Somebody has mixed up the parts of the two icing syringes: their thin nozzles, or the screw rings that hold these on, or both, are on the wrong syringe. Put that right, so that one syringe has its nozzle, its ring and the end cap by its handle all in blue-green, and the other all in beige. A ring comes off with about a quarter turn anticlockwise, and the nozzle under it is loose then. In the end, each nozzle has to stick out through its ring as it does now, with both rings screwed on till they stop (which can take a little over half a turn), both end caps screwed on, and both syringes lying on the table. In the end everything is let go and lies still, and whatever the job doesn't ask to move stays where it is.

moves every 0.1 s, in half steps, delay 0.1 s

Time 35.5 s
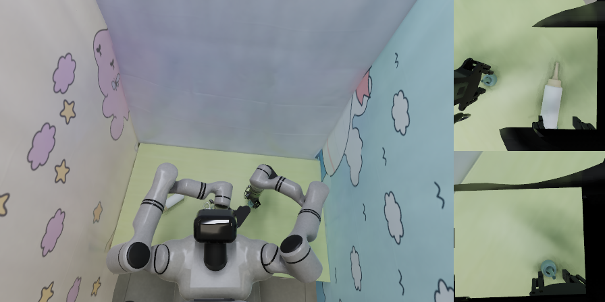C562 R535818354500600500551500414042e578723326 L496809331496600503441500419061e450708337

R502480501 L518500491500510500500
R502480501 L518500489500512500500
R504484499 L513500493500510500500
R502484500 L513500493500508500500
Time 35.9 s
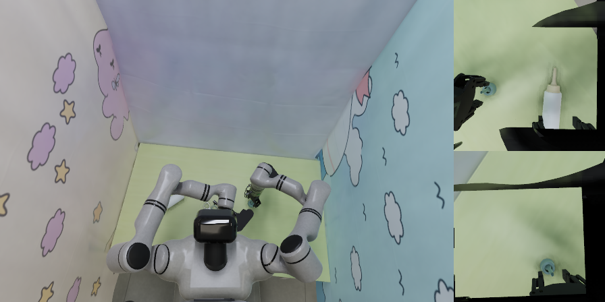C562 R535815354500600500551500414042e579722326 L499809330496600503435500424061e453708336

R502486501 L511500493500506500500
R502486501 L511500493500506500500
R502486500 L511502495500506500500
R502490500 L509502496
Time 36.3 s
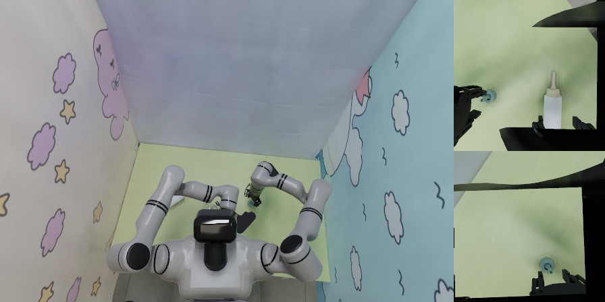C562 R535812354500600500551500414042e580720327 L502809329496600503431500427061e456708335

R502496501 L503500497
hold
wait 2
L500514498500502500500
L500528498
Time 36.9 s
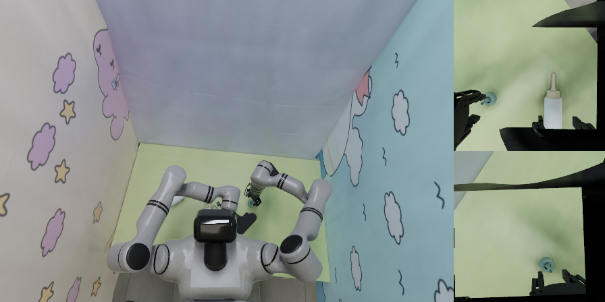C562 R535811354500600500551500414042e580720327 L502810328496600503430500428061e457709335

L497542497
L499542496
L499528496
L500522498
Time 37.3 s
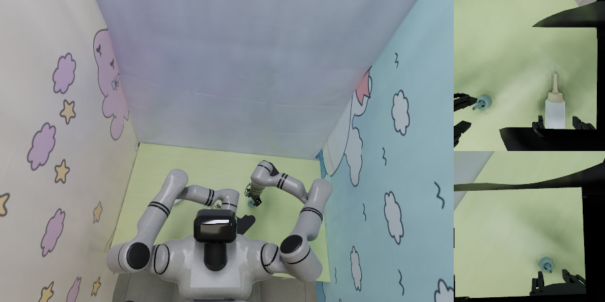C562 R535811354500600500551500414042e580720327 L502817328496600503430500429061e457713333

L498524500
L498524500
L500520498
L500516498
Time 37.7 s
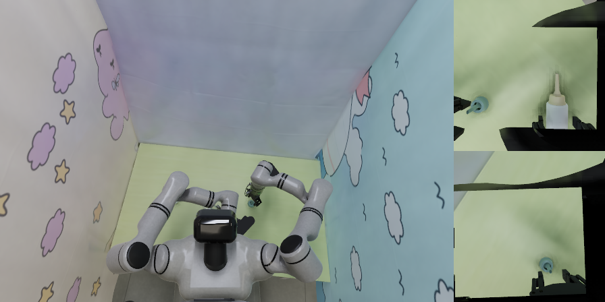C562 R535811354500600500551500414042e580720327 L502821328496600503430500429061e457715332

L500514500
L500514500
L498514500
L500512500
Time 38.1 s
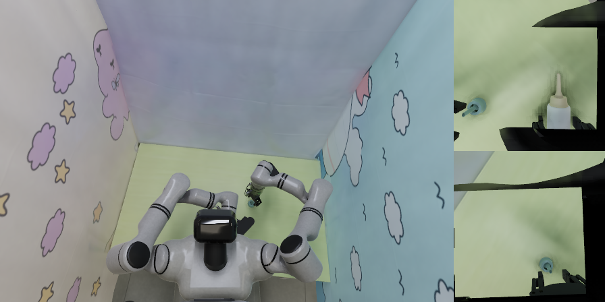C562 R535811354500600500551500414042e580720327 L502824328496600503430500429061e458717332

L500506500
hold
hold
hold
L498502500500500500460
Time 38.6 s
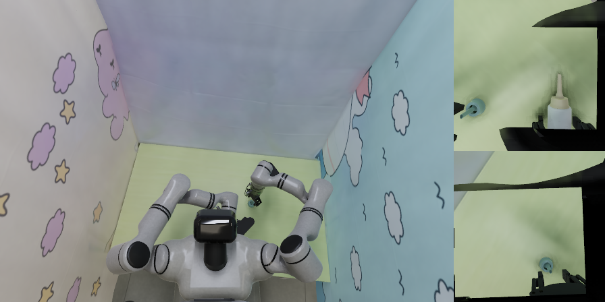C562 R535811354500600500551500414042e580720327 L502825328496600503430500429061e458718331

L498502499500500500460
L500500500500500500460
L500500500500500500460
L500500500500500500460
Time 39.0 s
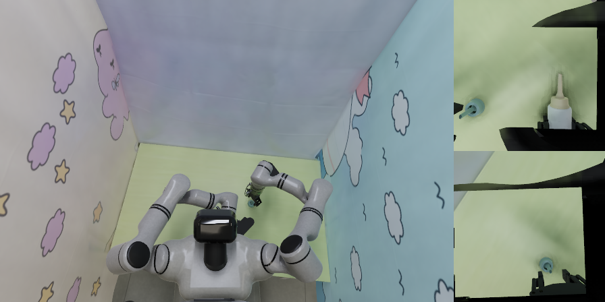C562 R535811354500600500551500414042e580720327 L502825328496600503430500429042e458718331

L500500500500500500460
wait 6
L500478502
L501456504499498496490
R500476500500514500500 L503454520498490484490
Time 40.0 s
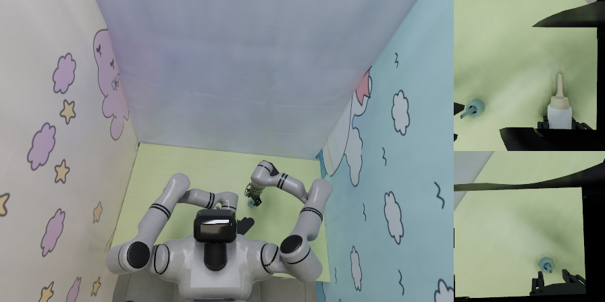C562 R535811354500600500551500414042e580719327 L502822327497600503430500429042e456717332

R500452500500528500500 L502462532497484474490
R500440502500532500500 L502470541498480469490
R500436500500534500500 L502474541498478468490
R500434500500536500500 L502474539498478468490
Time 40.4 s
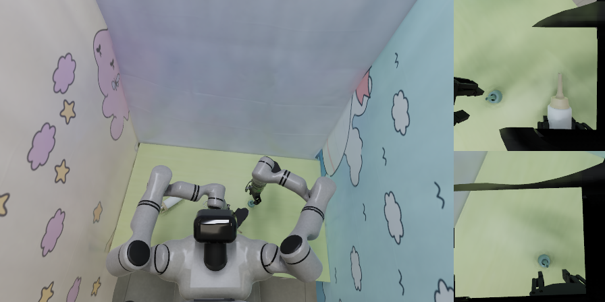C562 R535802354500600500531500405042e581716328 L504815331516599501439510422042e442714336

R500434500500536500500 L502472539496478468490
R502434500502534500500 L504470538496478468490
R500434500502534500500 L501472537498478468490e413522473
R500434502500534500500 L501474535498480468490e417526465
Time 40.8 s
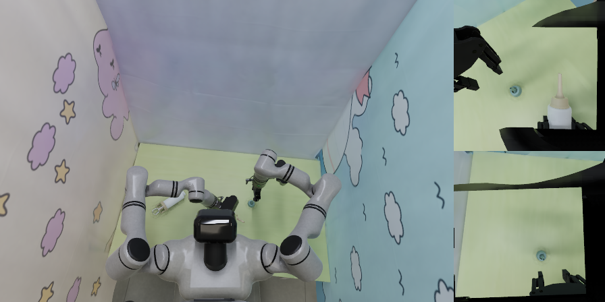C562 R535788354500600500503500400042e582710330 L506809338539592502455521413042e423715334

R500434502500534500500 L498476533496480468490
R500434502500536500500 L500474533494478468490
R498436500500536500500 L502474532494478468490
R495442503500536498500 L502474532496478468490
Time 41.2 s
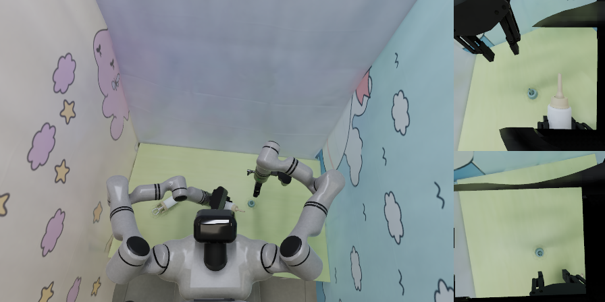C562 R535774354500600500475500403042e581703332 L507803344559580506473527408042e409720327

R491450506500536498500 L503476534496478468490
R484458510502534500500 L502478532496478468490
R481464513502534500500 L503476534494478467490
R475472515500536500500 L502478532494478467490
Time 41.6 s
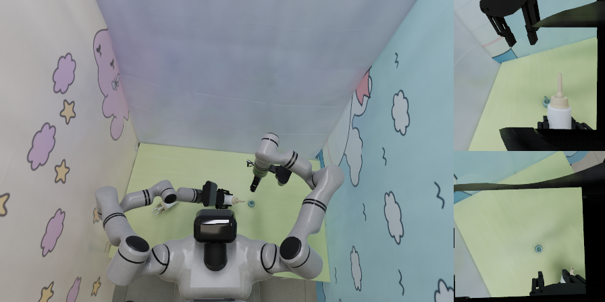C562 R533764355501600500449500414042e578697335 L509798351575564514492530405042e401726318

R471478516500536500500 L504480532491476465490
R467484517500534500500e472472511 L508484523489478466490
R465488517500534500500e470472512 L509486518489478466490
R462492522500536502500 L511484520491480465490
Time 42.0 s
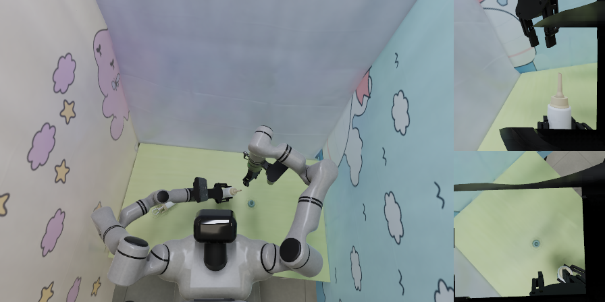C562 R527760359501600500426500432042e571693337 L509793358585546525513527405042e401738303

R458498523500534500500 L512486522491480465490
R458500523500534500500 L514486521491480463490
R456500523500534500500 L516486521491482463490
R458502523500536500500 L514486523493482465490
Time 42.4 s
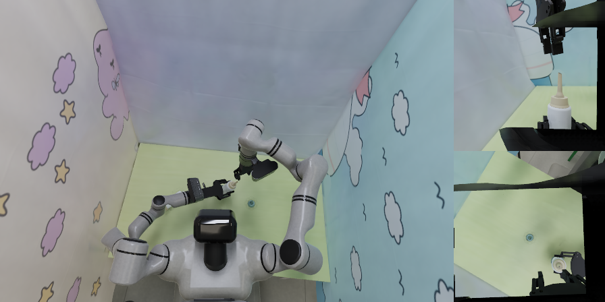C562 R519759364500600500410500456042e563690339 L509791364590526536532518407042e411750291

R456504521502536500500 L516486523495482464490
R460518521502532500500 L514488523493482463490
R464532520500528500500 L516488523493482463490
R480524511500516498500 L514488513497490478490
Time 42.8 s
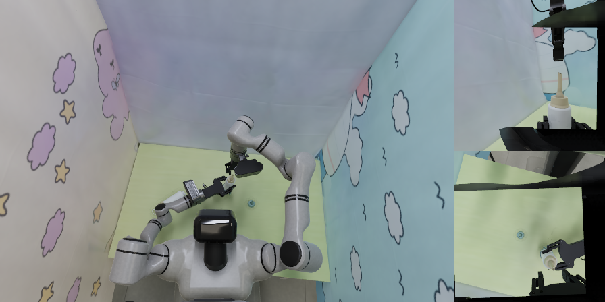C562 R511761369500600500402500481042e555690341 L510790370587506548548504412042e424755287

R492526502 L515490500500498492490
R498532500 L504492501
R501536498 Le484496510
R500530498 Le480494511
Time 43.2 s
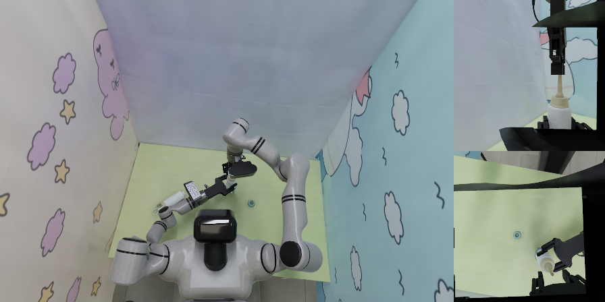C562 R509766370500600500401500485042e552693341 L513789371586500551551501414042e429756288

R500524500 L491498506
R500520500
R502518500 L505502495
R501516498 L503502497
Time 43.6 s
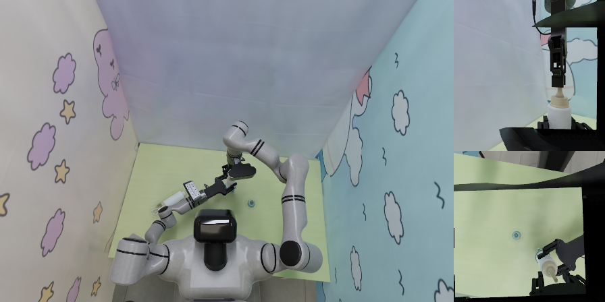C562 R509770370500600500401500486042e552696341 L512788371586500551551501414042e427755289

R500516498
R500516500 Le484494510
R500512500 Le483494513
R502508500 L495500505
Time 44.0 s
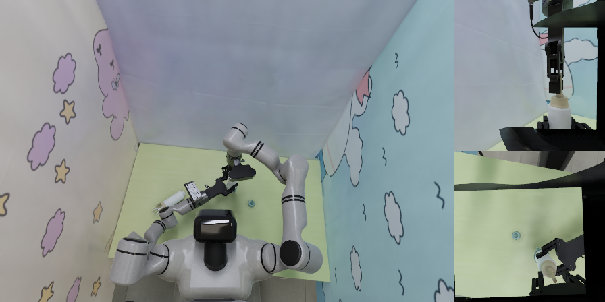C562 R509773370500600500401500485042e553697341 L512788371586500551551501414042e426755290

R502504500
hold
hold
hold
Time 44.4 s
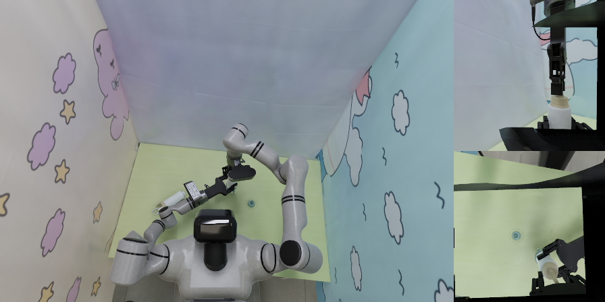C562 R509773370500600500401500486042e553697341 L512788371586500551551501414042e425755290

hold
hold
hold
hold
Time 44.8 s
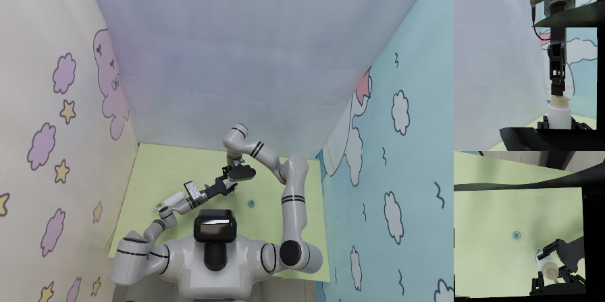C562 R509773370500600500401500485042e553697341 L512788371586500551551501414042e425755290

R500508500
R500512500
R500514498
R500514498
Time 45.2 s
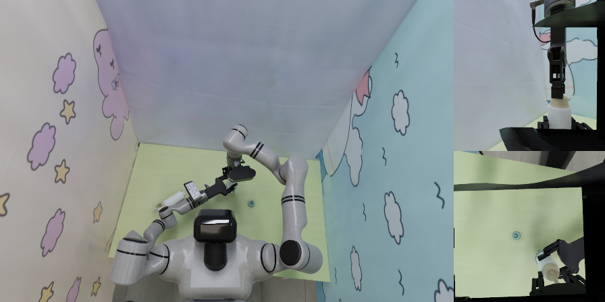C562 R509775370500600500401500485042e553698341 L512788371586500551551501414042e425755291

R500514498
R500508500
hold
hold
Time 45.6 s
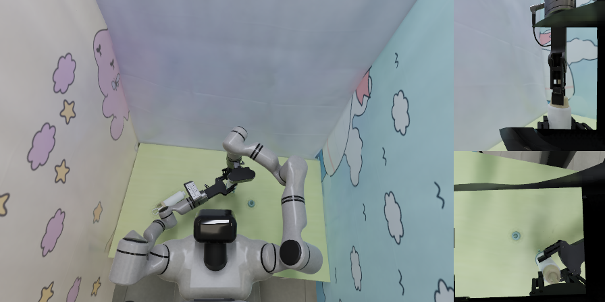C562 R509777369500600500401500485042e553700341 L512788371586500551551501414042e425755291

hold
hold
R500500500500502500460
R500500500500502500460
R500500500500500500472
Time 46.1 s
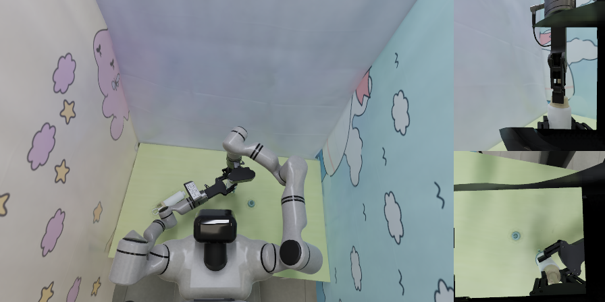C562 R509777369500600500401501485029e553700341 L512788371586500551551501414042e425755291

R500500500500500500472
R500500500500500500472
R500500500500472500490
R500500500500444500490
R500500500498422500490
R502498500500406500490
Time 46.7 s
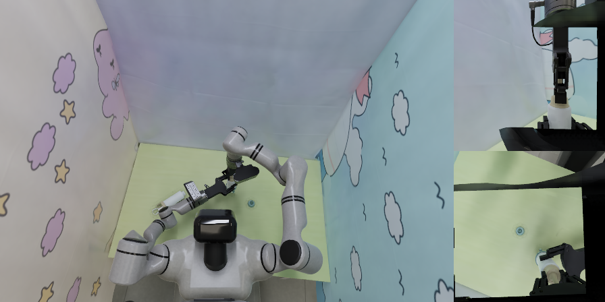C562 R509777369500600500410500456029e553699341 L512789371586500551551501414042e425755291

R500496500500408500490
R500496500500410500490
R500496500500416500490
R500496500500422500490
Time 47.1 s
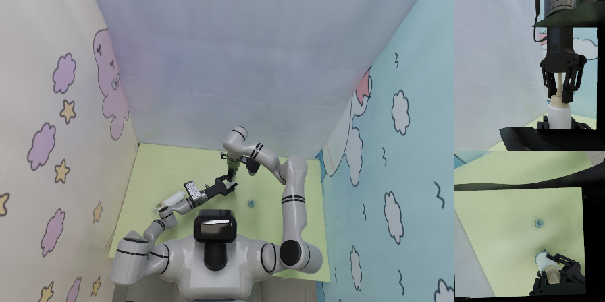C562 R509777369500600500460500408029e553698341 L512789371586500551551501414042e425755291

R500496500500430500490
R500496500500434500490
R500496500500438500490
R500496500500442500490
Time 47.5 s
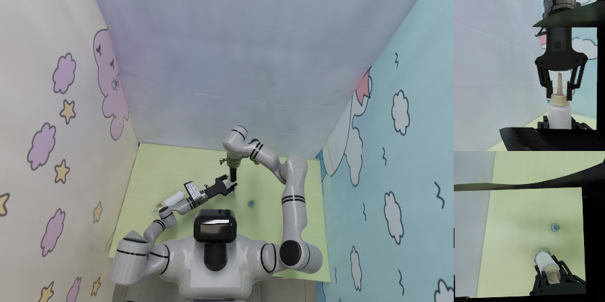C562 R509777369500600500514500401029e553697341 L512789371586500551551501414042e425755291

R500496500500446500490
R500498500500450500490
R500498500500472500490e498508500
hold
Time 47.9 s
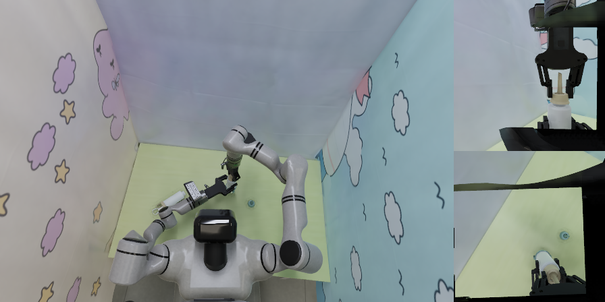C562 R509776369500600500550500413029e553697341 L512789371586500551551501414042e425755291

hold
hold
hold
R501502498500500500514
R501502498500500500509
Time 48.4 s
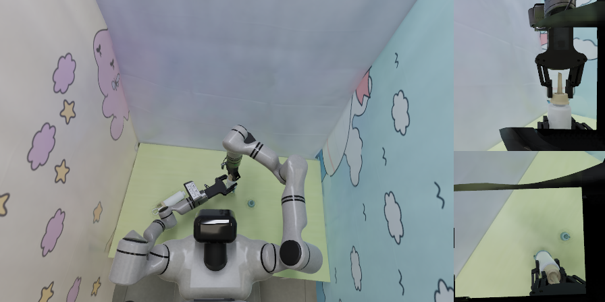C562 R509776369500600500551500414029e553698341 L512789371586500551551501414042e425755291

R500500500500500500506
L498504500
L498504500
hold
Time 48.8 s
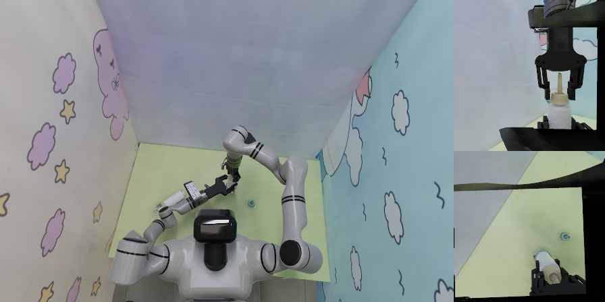C562 R510776369500600500551500414037e553698341 L512788371586500551551501414042e425755291

R500492500
R500484500
R500476500
R500470500
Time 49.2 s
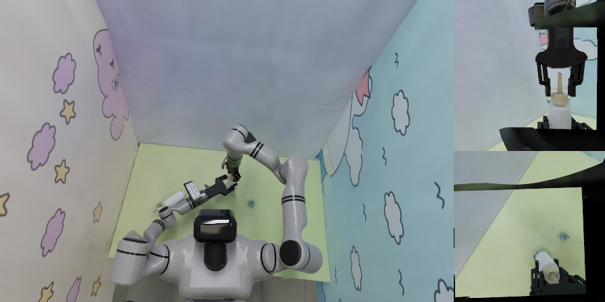C562 R510774369500600500551500414037e553697341 L512788371586500551551501414042e425755290

R500480500
R498494500
R500500500
hold
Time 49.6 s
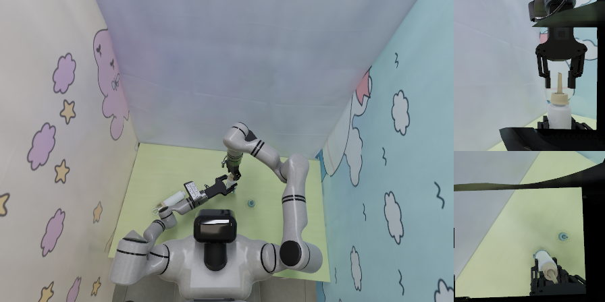C562 R510771369500600500551500414037e553695341 L512788371586500551551501414042e425755290

R500498500500500500464
R500498500500500500464
R500500500500500500478
R500500500500502500494
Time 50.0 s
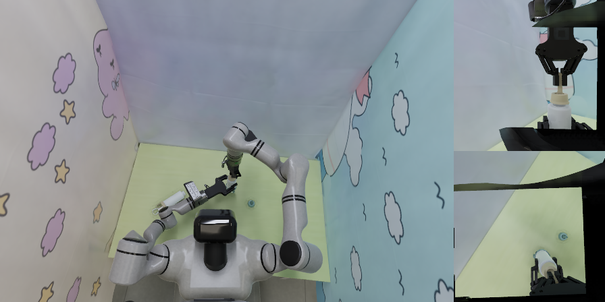C562 R510771369500600500551500414007e553695341 L512788371586500551551501414042e425755290

R500500500500500500494
R500500500500500500494
R502474500
R504450501
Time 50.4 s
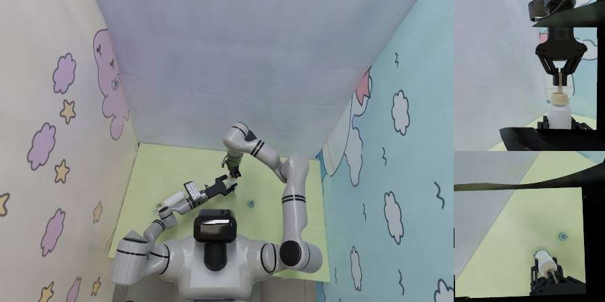C562 R510770369500600500551500414007e553695341 L512788371586500551551501414042e425755290

R528454505
R551470506
R569488505
R572496507
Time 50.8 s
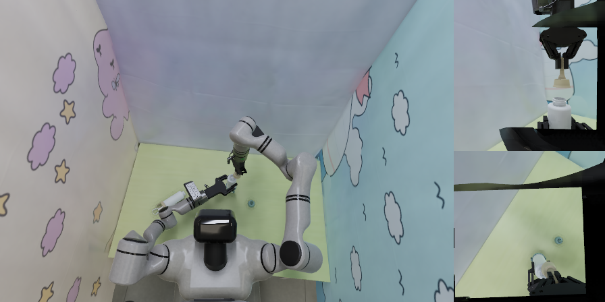C562 R517763370500600501551500414007e558691340 L512788371586500551551501414042e425755290

R574500506
R569512505
R569526505
R566530506
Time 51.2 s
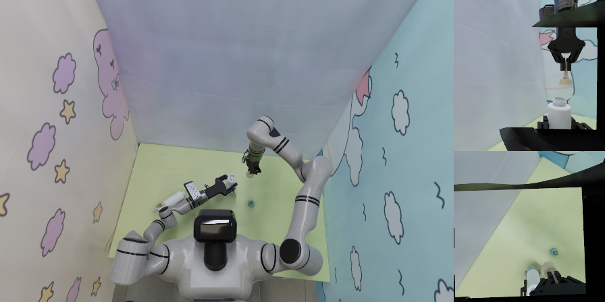C562 R531764371500600500551500414007e569692338 L512788371586500551551501414042e425755290

R547546505
R527564501
R518570498
R510570498
